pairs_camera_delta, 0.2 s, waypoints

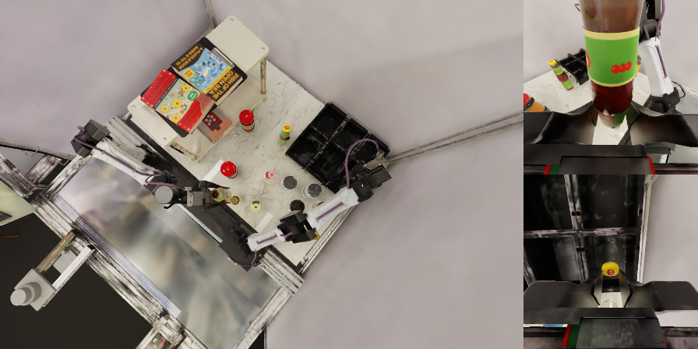R 404 9 921, 39 -29 88, 75 65 -11, 32. L -130 77 771, 100 -1 0, 1 99 -12, 47. Camera 1024, -1 -13 -99

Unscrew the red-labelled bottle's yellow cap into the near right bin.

R: position x=+8 y=+5 z=+61 rotation rx=-3.4 ry=-2.1 rz=+0.5 grip=-14 | L: rotation rx=+0.3 ry=+0.2 rz=+0.5 grip=-15
